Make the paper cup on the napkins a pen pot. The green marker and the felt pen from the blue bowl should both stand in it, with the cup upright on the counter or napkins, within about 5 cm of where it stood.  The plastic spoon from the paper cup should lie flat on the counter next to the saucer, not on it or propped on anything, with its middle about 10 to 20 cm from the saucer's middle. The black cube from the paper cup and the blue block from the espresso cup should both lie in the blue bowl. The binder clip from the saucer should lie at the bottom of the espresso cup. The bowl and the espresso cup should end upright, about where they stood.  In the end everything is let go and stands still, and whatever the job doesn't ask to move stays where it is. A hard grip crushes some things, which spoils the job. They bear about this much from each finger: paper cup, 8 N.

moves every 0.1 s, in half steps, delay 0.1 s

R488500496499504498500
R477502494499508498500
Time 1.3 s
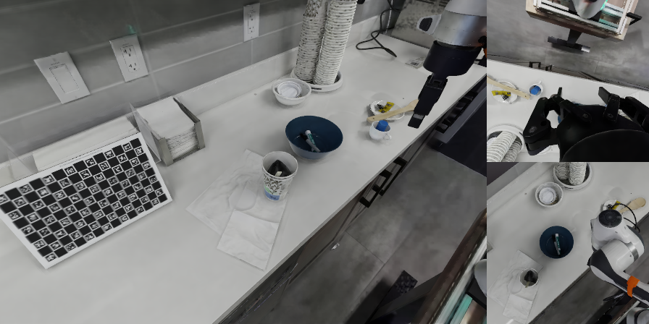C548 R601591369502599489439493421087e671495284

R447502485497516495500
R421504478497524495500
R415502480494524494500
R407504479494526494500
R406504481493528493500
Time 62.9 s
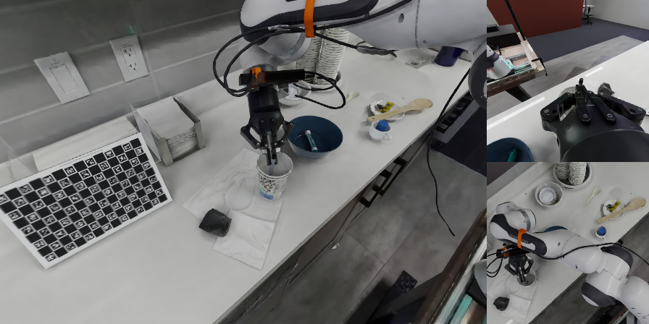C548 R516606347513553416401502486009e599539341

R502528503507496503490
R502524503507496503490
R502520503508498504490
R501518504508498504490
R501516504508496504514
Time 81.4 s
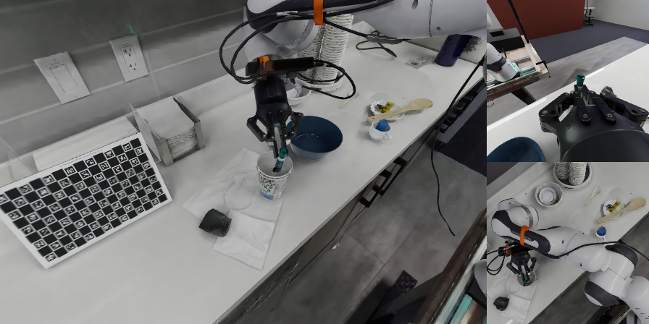C548 R520601348515552416401503484017e602535341

R498540501
R498538501
R498538501
R499536503
R499532503
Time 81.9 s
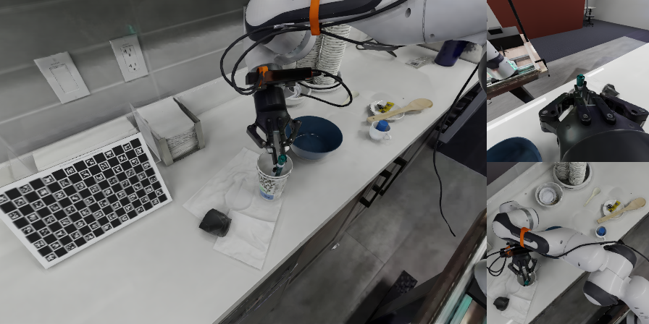C548 R520606348515552416401502484017e601536341

R499530503
R498532501
R498528501
R498524501
R500520500
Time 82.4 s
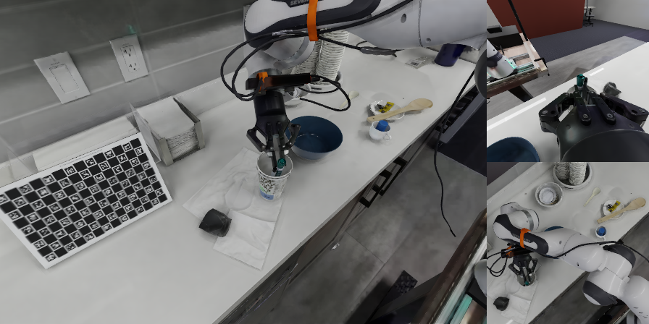C548 R520609348515552416401502484017e601537341

R498516501
R500512500
R502506499501500502514
R502502499501500502511
R503498501500500500511
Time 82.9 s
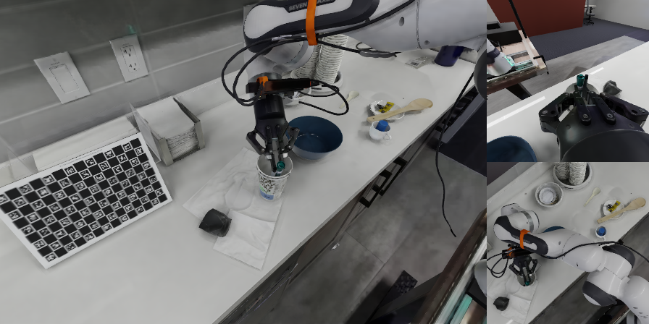C548 R520611348514553416401501484024e601537341

R503496501
R502494499
R502494499
R502494499
R502496499
R502496499
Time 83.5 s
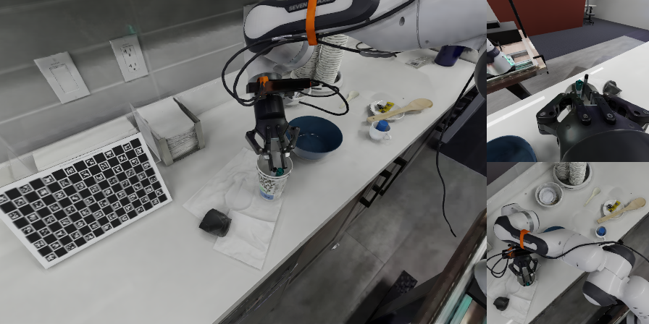C548 R520611348514553416401500484028e601537341

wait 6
R501494504
R499488510
R495474525500502500500
R492462539502504499500
R485454543509510499500
R477452541513516498500
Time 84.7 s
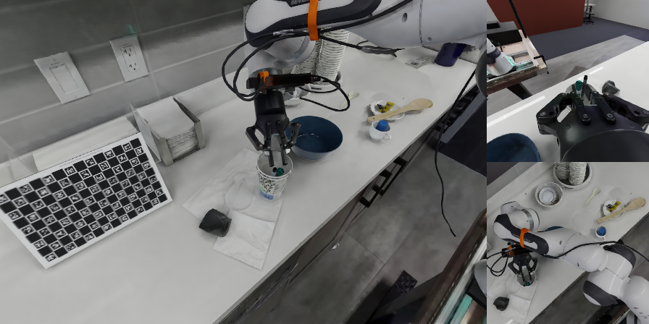C548 R519607351513555417401501485028e602535341

R471458521521524498500
R463464503528532499500
R461472485534538497500
R464476471536542496500
R471476464536544496500
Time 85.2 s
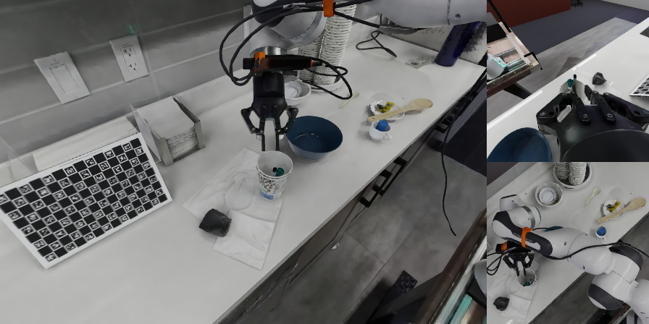C548 R513601354501566425400503501028e605527337

R476478463536544496500
R481482467536544496508
R482484469537544495508
R479490468536544493534
R476496468535544491528
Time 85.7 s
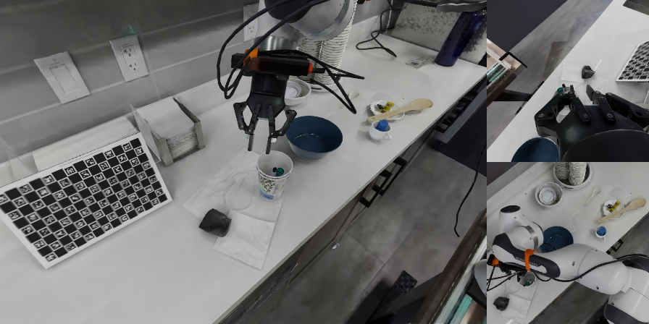C548 R506597348485583447404502529039e613511321

R467512464534544487540
R459528463532546484539
R450548461530544483530
R445560460527542482520
R452554471522532486511
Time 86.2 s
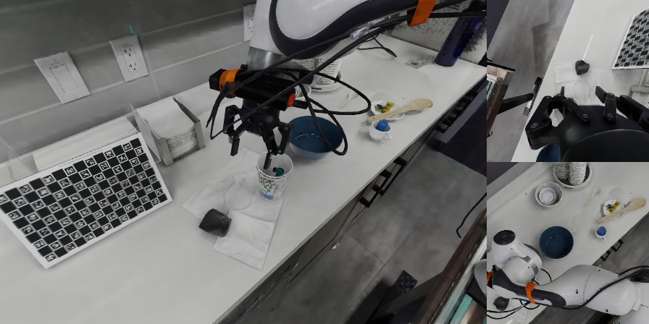C548 R501600340484593468414503551081e617506312

R446558476519532485500
R438562479521534484500
R440558485517530486500
R429560480520530487500
R424558478520530487500
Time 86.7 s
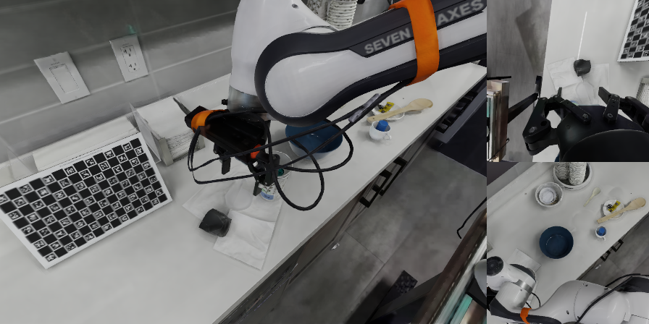C548 R496611332490598483426504567087e611509307

R423556481520530487500
R433542489513522491500
R438538493512518492500
R446532497510518493500
R451528499510516493500
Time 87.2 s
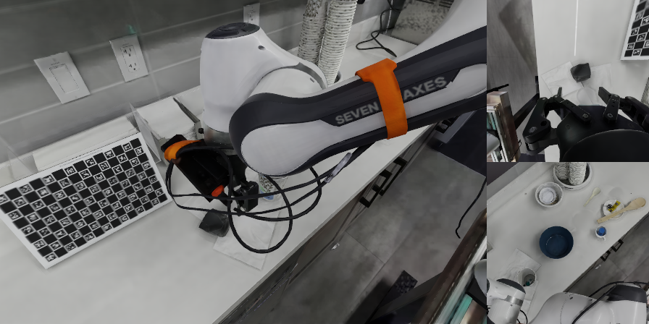C548 R490618328495600492435502576087e604514303

R455526494510514493500
R458524491507512493500
R463522491507510493500
R465522494506510494500
R465522494506510494500
